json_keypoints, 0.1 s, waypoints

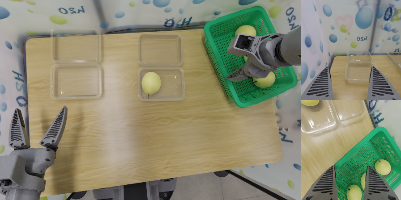R 459 -372 141, 18 -12 -98, 90 -39 21, 93. L 339 256 157, 92 -1 -39, -1 -100 0, 119. Base. Camera 290 -6 712, 11 -11 -99, -7 -99 10
{"right": {"points": [437.6, -357.5, 258.5, 408.2, -350.3, 129.5, 509.4, -393.9, 153.1]}, "left": {"points": [228.3, 257.3, 203.9, 338.4, 186.6, 157.6, 339.3, 326.0, 156.9]}, "base": [0.0, 0.0, 0.000]}

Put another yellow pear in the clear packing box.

{"right": {"points": [443.3, -415.3, 257.9, 414.0, -409.0, 128.6, 516.1, -452.0, 153.2]}, "left": {"points": [228.4, 257.3, 203.7, 338.5, 186.7, 157.4, 339.4, 325.9, 156.7]}, "base": [-0.3, -0.2, 0.000]}
